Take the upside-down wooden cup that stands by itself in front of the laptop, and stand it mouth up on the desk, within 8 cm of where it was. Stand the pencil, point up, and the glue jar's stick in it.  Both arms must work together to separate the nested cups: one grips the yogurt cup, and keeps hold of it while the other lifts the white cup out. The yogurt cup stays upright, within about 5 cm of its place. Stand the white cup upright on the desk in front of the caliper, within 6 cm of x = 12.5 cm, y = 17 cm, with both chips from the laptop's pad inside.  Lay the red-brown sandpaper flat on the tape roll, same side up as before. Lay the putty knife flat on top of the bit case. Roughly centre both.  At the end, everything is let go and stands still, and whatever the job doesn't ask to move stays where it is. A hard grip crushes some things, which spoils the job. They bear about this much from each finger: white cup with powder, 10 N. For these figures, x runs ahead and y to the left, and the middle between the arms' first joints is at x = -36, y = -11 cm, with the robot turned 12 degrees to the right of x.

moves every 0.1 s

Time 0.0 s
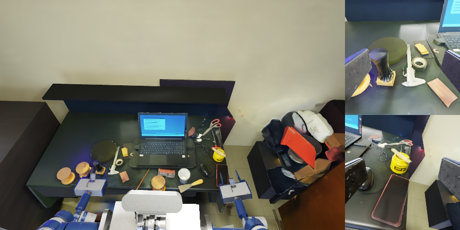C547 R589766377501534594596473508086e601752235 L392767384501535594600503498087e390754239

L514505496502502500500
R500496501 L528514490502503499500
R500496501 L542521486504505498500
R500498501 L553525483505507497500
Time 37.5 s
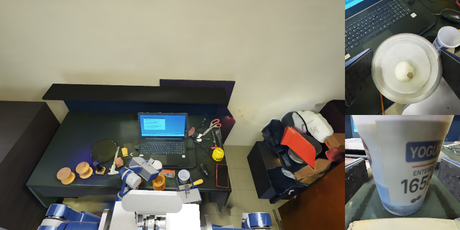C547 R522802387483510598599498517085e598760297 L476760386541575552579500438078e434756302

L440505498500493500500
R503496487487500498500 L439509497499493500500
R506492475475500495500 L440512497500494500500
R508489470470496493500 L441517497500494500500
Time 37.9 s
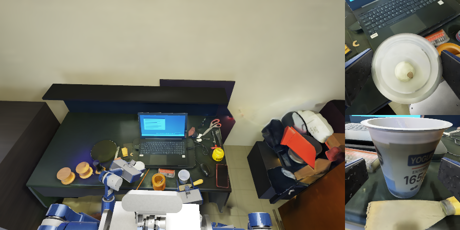C547 R523801379483536592598497519085e605758297 L449764386535576555584500446078e425761299

R505491479480495494500 L467511498500496500500
R507491478478494493500 L468512498500496500500
R506493483482495494500 L475509499
R507494492490480492491 L467514498499496500500
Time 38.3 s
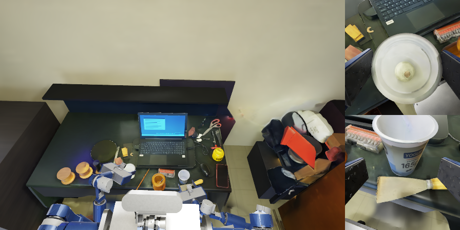C547 R525798371477562576594494533082e615749307 L436769386532576557587500451078e417764294

R514498496491464485491e558442540 L451520497500495500500
R518497499491460484490e555428540 L442523496500494500500
R520497501491460484492 L444523497500494500500
R517495503492460485489 L445525497500494501500
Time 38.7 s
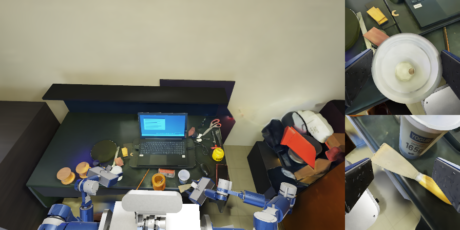C547 R532798369457579544554483583068e634722322 L412779385527575560591500459078e406766286

R516500501492465486491 L448526497499495500500
R509499502495479492500e499472515 L470514498499496500500
R507497505495479492492e492485513 L490515499
R505499501496482493492 L497512500
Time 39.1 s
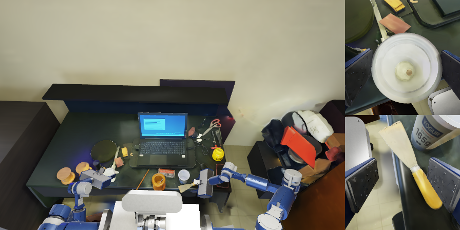C547 R538798370457588520515486598058e634707332 L401786385524576560593500463078e400766280

R503497501494476492500 L496516499
R508499506493463486500 L497514500
R510498507491460484500 L500509499
R507494518495476491491 L501503499500500500508
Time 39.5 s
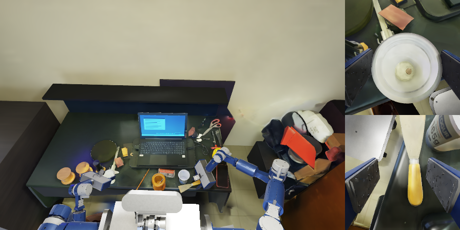C547 R541797373471595492465497594053e622704342 L400791385524576561593501463080e399766278

R507494523498491496491e481503510 L500501499500500500508
R503496513499497499500e492505503
hold
hold
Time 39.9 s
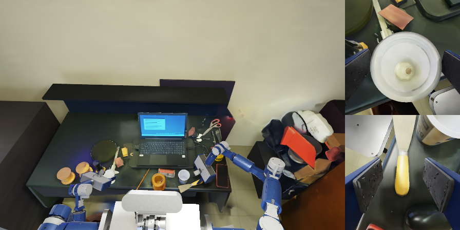C547 R543795379473596490461499592048e618704344 L400791385524576561593501463085e399766277

hold
hold
R498517499500501500500 L498488493
R496533498500503500500 L496476486
R496534498 L509479513494502503485
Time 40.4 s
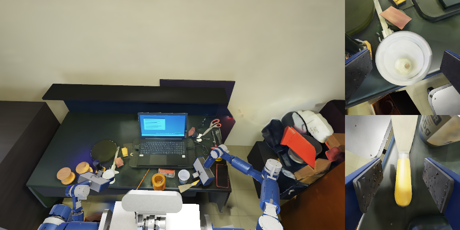C547 R542803378473596490463499593048e616708344 L400786383523578558593500462080e399765281

R498529498500502500500 L523486542488504505485
R499518499 L528497553488504506480
R500509500 L528508555489504506484
R500504500500499500463 L527513554489504506479
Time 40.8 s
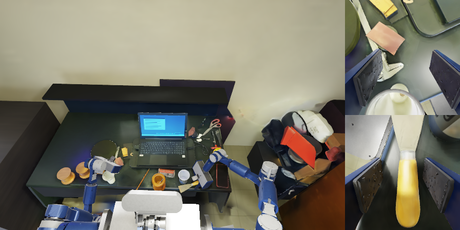C547 R541811377473596490464500593036e615712343 L412788403519589541590501456052e400759313

R500501500500500500463 L527516554488504506483
R500500500500500500485 L527518551488504505481
R500500500500500500489 L526517548489504505485
R500500500500500500489 L520510538492503504488
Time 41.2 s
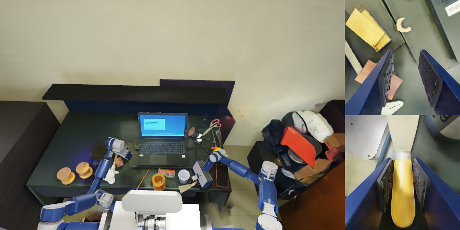C547 R541811377473596490464499593022e615712343 L423796423513596524587501451027e404745336

R500500500500500500489 L514505526495502502492
L506500514
L501500503
hold
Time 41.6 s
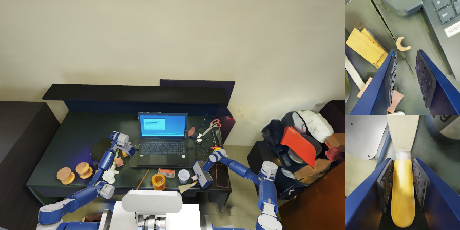C547 R541811377473596490464499593022e615712343 L426797429512597521587500450022e406737343

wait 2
R500485499
R501471498
R502455494
R502443489
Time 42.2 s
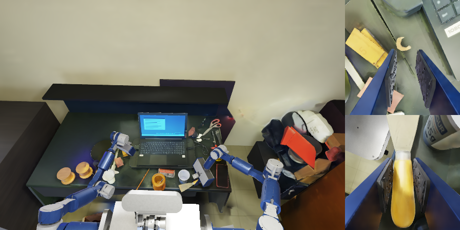C547 R541796374473596490463500593022e618705344 L426797429512597521587500450022e406737343

R500438489
R497438490500501500490e510480499
R479455509500506500490e488492508
R463472527501511500490
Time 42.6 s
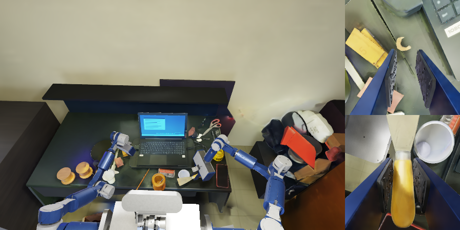C547 R536774375473596491470500595022e617697346 L426797429512597521587500450022e406737343

R456494535500512500490
R454510540500511500490
R452515541500511500490
R455517542500512500490e440513508
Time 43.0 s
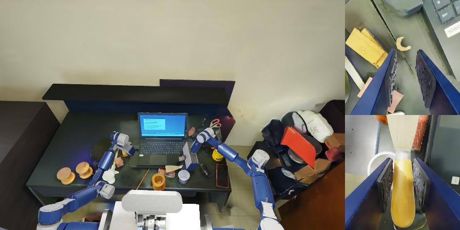C547 R517777394472596497488500599022e595699353 L426797429512597521587500450022e406737343

R453517541500512501490e434511504
R454516540500512501490
R461526515500510500490
R469536491499509500490
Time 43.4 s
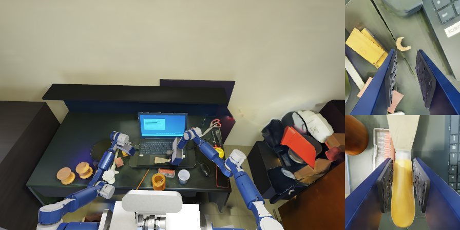C547 R499787406471596502505499600022e573703354 L426797429512597521587500450022e406737343

R488538475499505500490
R502538462
R505533475
R503526493e501519493
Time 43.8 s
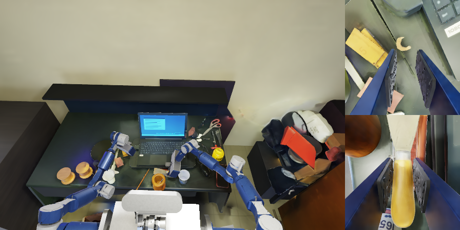C547 R498802395471596502508500600022e576713351 L426797429512597521587500450022e406737343

R501516499e497513495
R500507501
R500503500500500500515
R499501500500500500515
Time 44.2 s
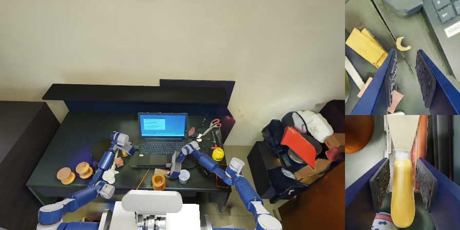C547 R499806395472596502508500600033e576716350 L426797429512597521587500450022e406738343

R500501500500500500506
hold
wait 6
R500487500 L502500497499487501500
R501474500 L503499494497475501500
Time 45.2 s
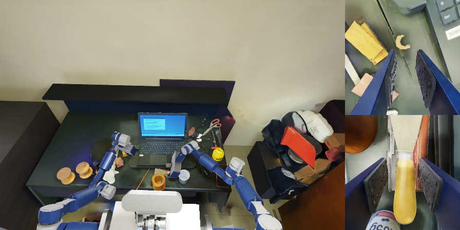C547 R499803394472596502507500600036e577714350 L427797428509597521593500463022e409738343

R508466498501505501500 L506499491496467500500
R515462496501509501500 L506499489496460501500
R518470495501509501500 L505499491497469501504
R519480495501510501500 L504499494498479500500
